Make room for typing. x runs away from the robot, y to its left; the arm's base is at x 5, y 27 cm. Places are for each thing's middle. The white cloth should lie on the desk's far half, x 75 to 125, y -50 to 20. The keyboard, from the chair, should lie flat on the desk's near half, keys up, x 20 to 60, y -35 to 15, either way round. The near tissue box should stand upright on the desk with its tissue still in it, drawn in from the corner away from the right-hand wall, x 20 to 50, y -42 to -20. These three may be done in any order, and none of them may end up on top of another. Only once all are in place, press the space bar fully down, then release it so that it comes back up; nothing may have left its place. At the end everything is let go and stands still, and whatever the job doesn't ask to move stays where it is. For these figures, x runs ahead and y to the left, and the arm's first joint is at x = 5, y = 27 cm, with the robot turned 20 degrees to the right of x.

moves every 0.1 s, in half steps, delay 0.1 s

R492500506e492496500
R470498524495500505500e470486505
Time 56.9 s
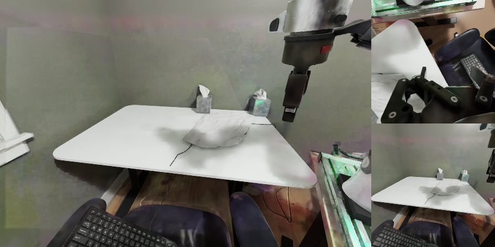C525 R562534329514599509441515421089e666438298

R435494557491500510500e437472514
R398492603488502516500e395456527
R370494658485504521500e355446548
R358504719486506523500e323442577
R392510678488504516500e355456573
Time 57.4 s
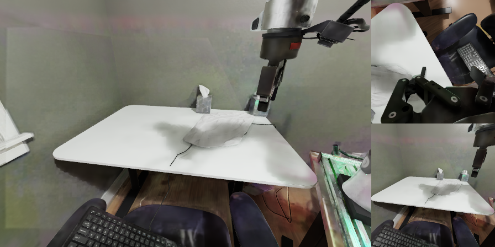C525 R549532342503600505438506421089e657435301

R403522718492508517500e347464600
R419534764499510520500e349478625
R440526712502506517500e388488601
R471540762507510516500e386500625
R503556799511512515500e394514645
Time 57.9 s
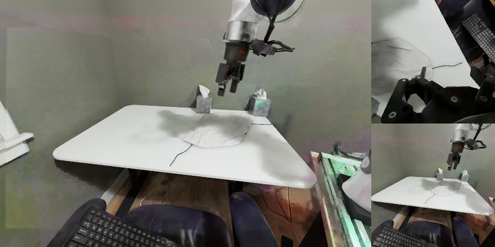C525 R536536383490599502433495426089e633429316

R508544734512510511500e420516615
R543558761515512508500e426528630
R569566763519512505500e438538633
R554548698516506504500e457530603
R573552694516506502500e467536603
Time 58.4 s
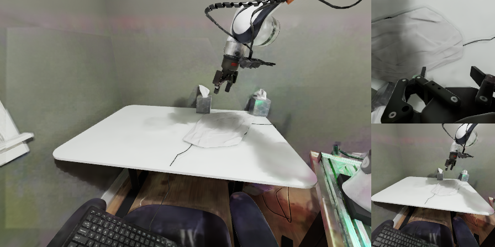C525 R543546429483598511426495433089e620432337

R570548665515504499500e478536591
R556534630514504501500e485530572
R531522585508500500500e490522549
R509508547506498499500
R494496523504496499500
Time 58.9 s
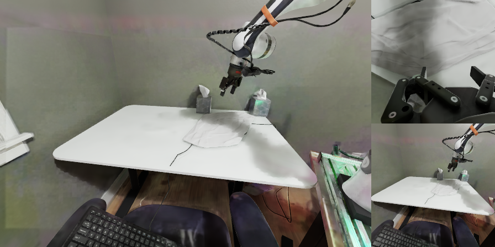C525 R556555454484597518422498437089e617437351

R493492513504496499500
R496492509504496499500
R496494507
R498496508
R499498506
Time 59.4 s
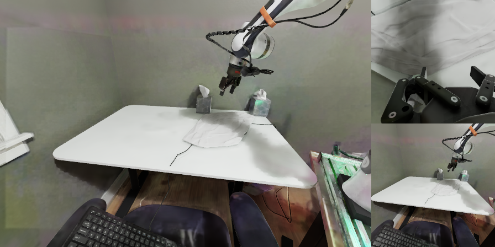C525 R556554456484597519423499436089e616437352

hold
hold
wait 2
R503528513500500500495
R507554524500500500495
R510578535500500500495
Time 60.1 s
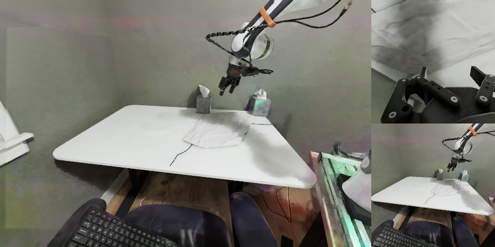C525 R555555457484597520423500436086e616438353

R512592544500500500494
R511596548498502501494
R509594547
R507590549500502502495
R503588548499502504495
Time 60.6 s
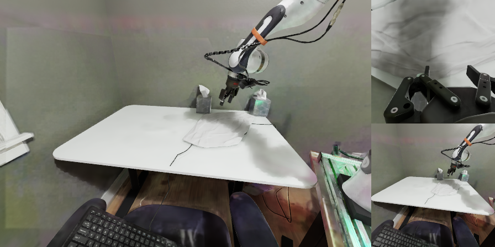C525 R558571463485597520424501435077e612445363

R502586546
R501590541
R500592537
R497586530
R495580521
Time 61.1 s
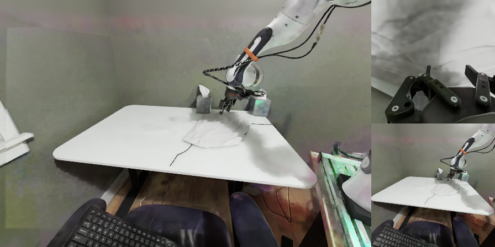C525 R560588470485597520424502435072e609455374

R492570515
R492558508
R492542506
R495532505
R495526505
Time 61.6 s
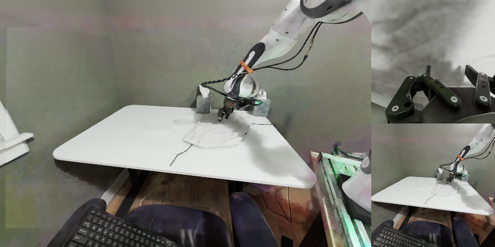C525 R560601471485597520424502435072e607463380

R497522503
R497520503
R497516503
R497516503
R498516501
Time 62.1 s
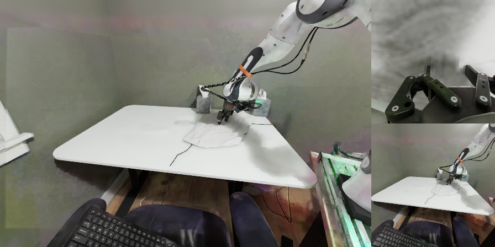C525 R560605471485597520424502435072e606466382

R498520501
R498518501
R500516500
R500514500
R500514498
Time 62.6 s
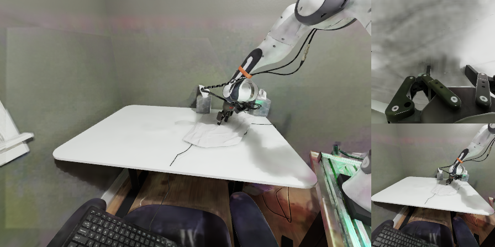C525 R559606472484597520424502435072e606467383

R500514498
R500514498
R500512498
R500510498
R500510498
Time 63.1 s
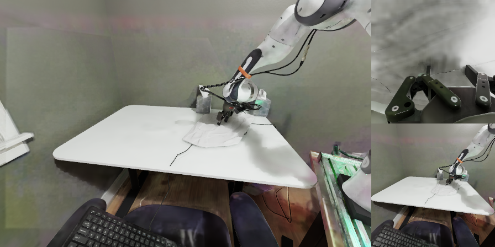C525 R559606472483596520423500436072e606467383

R501508496
R501506496
R501506496
R501506496
R501506496
R501506496
R501506496
R501506496
R501506496
R501506496
R488506483
R472504471
R450504451
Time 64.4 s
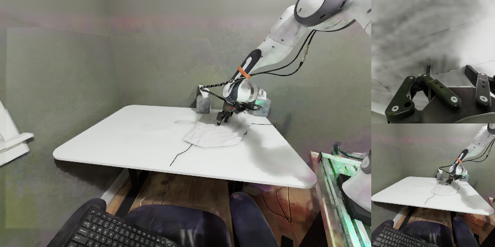C525 R559607472483596520423500436073e606468383

R430504432502500500500
R436506431
R436506421500502500500
R442504416500504500500
R458504424
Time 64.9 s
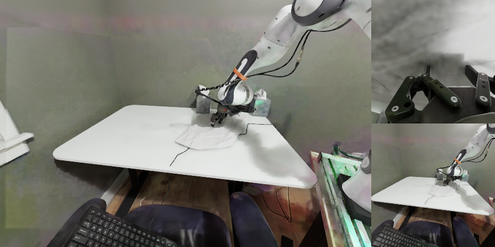C525 R547607466480595523425500434073e601468381

R456504418498504500500
R451504410
R462504417497504497500
R452504417497506497500
R443504419499506498500
